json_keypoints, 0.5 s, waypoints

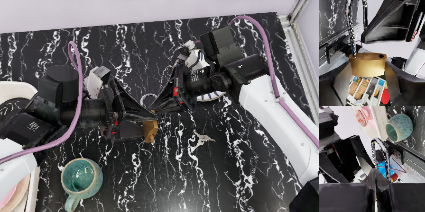R 323 -36 257, 5 87 -49, -27 -46 -84, 0. L 279 -16 274, 16 -90 -41, 26 -36 90, 57. Camera 55 -33 847, 41 -2 -91, -9 -100 -1
{"right": {"points": [316.6, -140.1, 316.0, 325.5, -31.1, 265.5, 320.0, -40.4, 248.6]}, "left": {"points": [260.7, 91.8, 322.9, 289.4, -30.0, 308.2, 269.4, -2.1, 239.4]}}

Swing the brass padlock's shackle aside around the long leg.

{"right": {"points": [304.3, -169.3, 257.1, 323.3, -50.9, 246.2, 317.8, -53.4, 227.2]}, "left": {"points": [251.7, 99.6, 300.1, 278.7, -18.3, 291.0, 269.7, -12.2, 256.6]}}
